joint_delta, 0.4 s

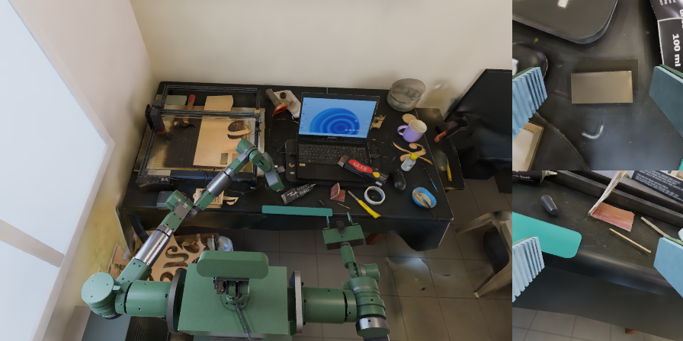R joints 76 -66 -79 -136 17 55 -5, 401 -408 24, 93 -1 -36, 10 -95 29, 86. L joints 10 110 129 44 -46 -91 -159, 564 -144 57, 20 -38 -90, -93 -35 -6, 80. Camera -133 -45 1214, 54 0 -84, 3 -100 2

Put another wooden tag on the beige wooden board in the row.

L548468490560496516489501
